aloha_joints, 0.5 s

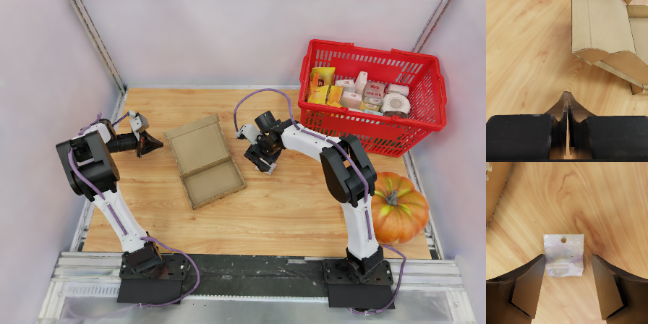R joints 35 123 90 -35 -10 -25, 372 -36 24, 20 33 -92, 88 -48 2, 64. L joints 26 120 79 -46 70 85, 410 342 78, 43 -83 -34, -89 -46 2, 0. Camera -164 17 952, 50 3 -87, 3 -100 -2
[0.453, 2.097, 1.386, -0.797, 1.215, 1.486, 0.00, 0.604, 2.155, 1.564, -0.608, -0.167, -0.440, 0.70]

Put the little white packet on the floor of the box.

[0.453, 2.097, 1.385, -0.797, 1.214, 1.486, 0.00, 0.603, 2.155, 1.530, -0.601, -0.172, -0.440, 0.58]
